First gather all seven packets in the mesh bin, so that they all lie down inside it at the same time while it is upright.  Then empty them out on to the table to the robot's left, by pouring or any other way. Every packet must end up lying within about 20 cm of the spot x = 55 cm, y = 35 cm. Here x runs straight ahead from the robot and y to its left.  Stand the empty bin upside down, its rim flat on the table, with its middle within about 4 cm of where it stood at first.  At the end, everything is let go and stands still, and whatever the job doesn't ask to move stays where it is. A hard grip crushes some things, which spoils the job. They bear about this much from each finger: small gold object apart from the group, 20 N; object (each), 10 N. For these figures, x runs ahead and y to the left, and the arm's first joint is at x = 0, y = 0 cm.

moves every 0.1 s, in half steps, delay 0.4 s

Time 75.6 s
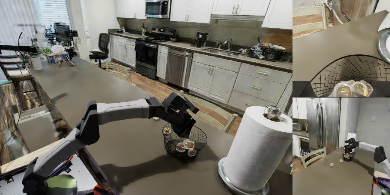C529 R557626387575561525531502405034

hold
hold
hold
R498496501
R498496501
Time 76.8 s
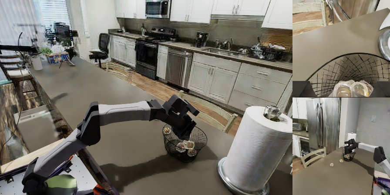C529 R558629387574562525532501405034

R500492500
R500492500
R500492500
R498478501501500497512
R498464501502500493512
R492418501505500483507
R486372503508500474500
R469338520509496471500
R480354520510498473500
R470360534508494476500
R455414552505492490500
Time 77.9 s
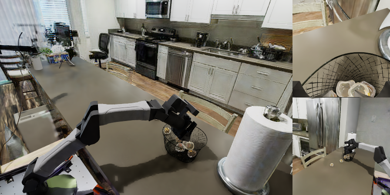C529 R557628387574562525532501405046

R439452566501490502500
R428470572498488507500
R441478549498494507500
R441484542497496510500
R439496539496498512500
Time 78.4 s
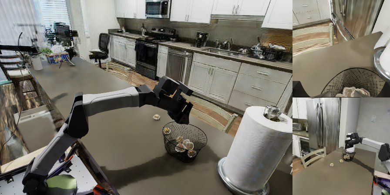C529 R552605391581549531535501406046

R433508545493498517500
R444508533495500515500
R441512542495498515500
R442514546494498513500
R439520549494500513500
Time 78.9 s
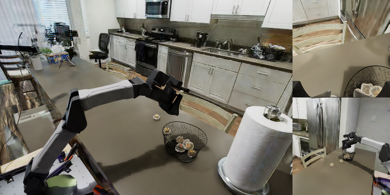C529 R543604404577553536542501409046

R450516539495500510500
R451528541495500510500
R450540539494502513500
R446548545492502513500
R459530534494502508500
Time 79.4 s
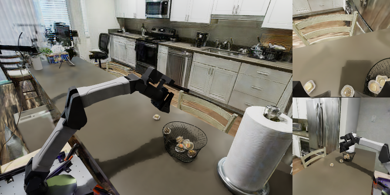C529 R533607415571559537546501411046

R459538540496500506500
R460552542496500506500
R460556544
R469530539
R482518538505502496500
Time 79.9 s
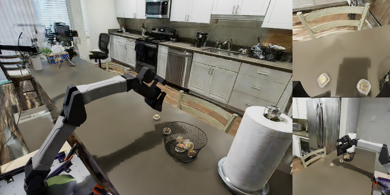C529 R524613424567564538548501412046

R494510532506504494500
R501514525504504494500
R501516521503506497500
R499520520
R496528518
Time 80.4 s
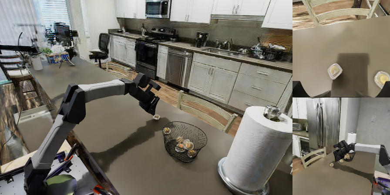C529 R517625432563568537551500414046

R493536517
R495542515
R495544515
R496544514
R496546512
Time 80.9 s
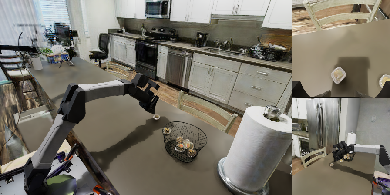C529 R517624435566565538549501413046

R494544508495502504500
R496542506495502504500
R497540503495502504500
R497536503495502504500
R497534503495502504500
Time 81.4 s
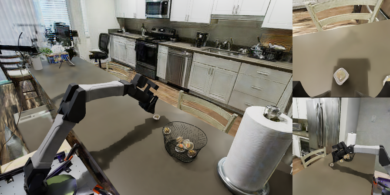C529 R517626437567564539549502413046

R497532503495502504500
R496524501
R496512501
hold
R501494497
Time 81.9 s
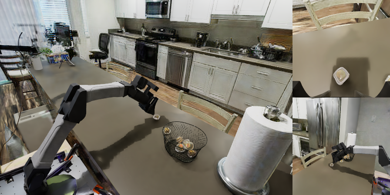C529 R517628437566564538549501413046

R499494498
R499494498
R499496498
R499496498
R499496498
R500496500
R500496500
R500496500
R500496500
R500496500
R500496500
R500496500
R500496500
R500496500
R516512509500500500511
R529524517500500500511
R538534523500498500506
R527536516
R520542510
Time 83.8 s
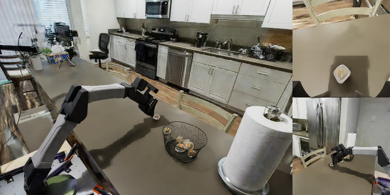C529 R516631437566566537548500412051

R522534507
R527526510
R524524506
R520526503
R516528503
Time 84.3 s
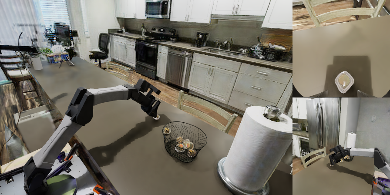C529 R520635441566565537548501412058

R516530503
R516530503
R513526502
R510522499
R505518496
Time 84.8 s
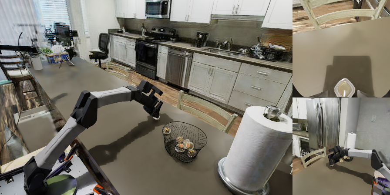C529 R524637443567564537548501412058

R505516496
R506516498
R506514498
R503512497
R499506498
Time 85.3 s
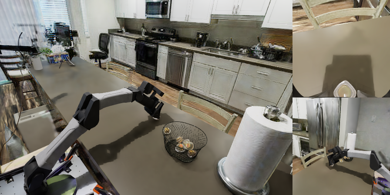C529 R525639444566565537548501412058

hold
hold
hold
R499500503502502499477
R499500503502502499477
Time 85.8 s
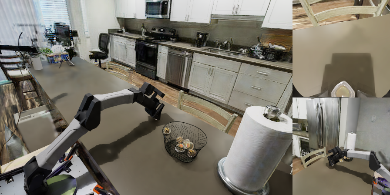C529 R526641443565566537549501413058

R499500503502502499490
hold
hold
hold
hold
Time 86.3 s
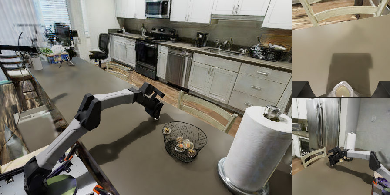C529 R526641443565566537549501413036

R499500496
R496500495
R496500495
R496500495
R496500495
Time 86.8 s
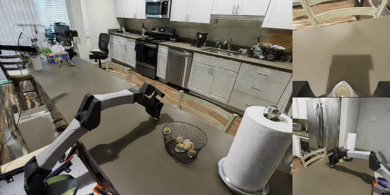C529 R527641444566565538549501413036

R496500495
R494500496
R496500495
R494500496
R496500495
R497500497
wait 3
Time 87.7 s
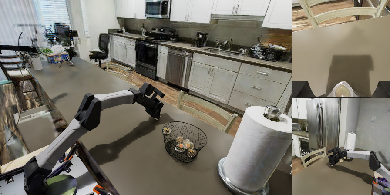C529 R527641444566565538548501413036

R499476498503498497500
R501452496506498494500
R510410481511498488500
R524368472516500479500
R545338454522506473500
R547356466522504473500
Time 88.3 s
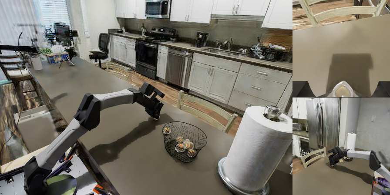C529 R526641443565566537548501413036

R552360456522508473500
R556382444519512476500
R564390428518516479500
R564402424519518481500
R564404422519518481500
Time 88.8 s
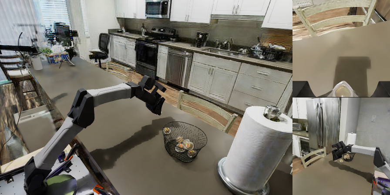C529 R529623432571561536544503410036

R559402432520516478500
R540410464518510479500
R539414467520510478500
R545418459520512478500
R553420445520516478500
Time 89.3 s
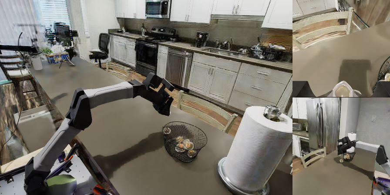C529 R538615417576558529533504406036

R548426455518512479500
R556432448518514479500
R558434448517516477500
R561434444519516476500
R552434462517512475500
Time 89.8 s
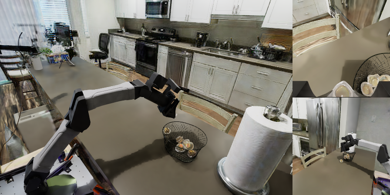C529 R543611406580556524524507403036

R559444458517514475500
R562454454517514475500
R570466445517518475500
R561470461515514478500
R561496461513514483500
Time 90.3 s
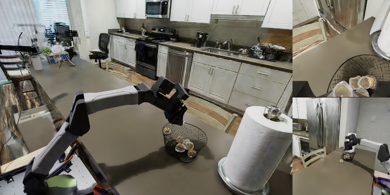C529 R550611392582555516513510401036

R560522466509512490500
R564540465508514493500
R558542477506510494500
R551542482504508494500
R545526490504504492500
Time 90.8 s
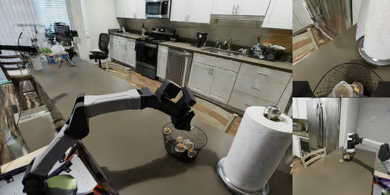C529 R556609381585551510503514401036

R542516498506502492500
R540514500505500490500
R536514500504500492500
R534514501504500492500
R534514501504500492500
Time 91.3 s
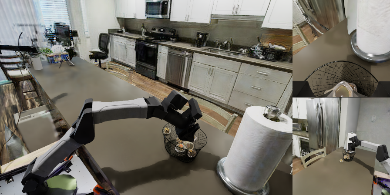C529 R560620376583556506497515401036

R532514501504500492500
R532512501504500492500
R533510503504498492500
R533504503505498490500
R531500504505498490500
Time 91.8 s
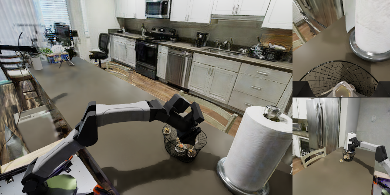C529 R561624375581558505496514401036

R529498504505498490500
R529496504504498488500
R530496506504498488500
R530496506504498488500
R527496505504500488500
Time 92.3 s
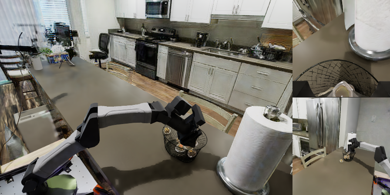C529 R562626374580559505496514401036

R523492505502500489500
R516486503503500490500
R511486502502500493500
R505492502
R502496499
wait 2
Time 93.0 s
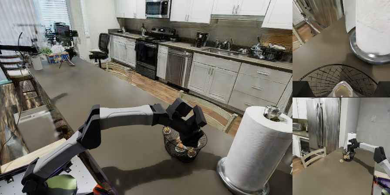C529 R565627375583556506496515401036

R497504499
R496506499
R496506499
R496506499
R496506499
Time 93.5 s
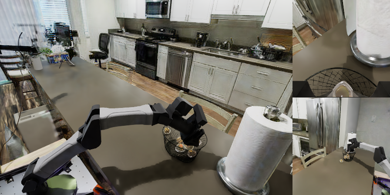C529 R566625375584554506497516401036

R496506499
R496506499
R496506499
R496506499
R496506499
R497504499
R498504501
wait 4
R500484500501500496512
R498470501502500493512
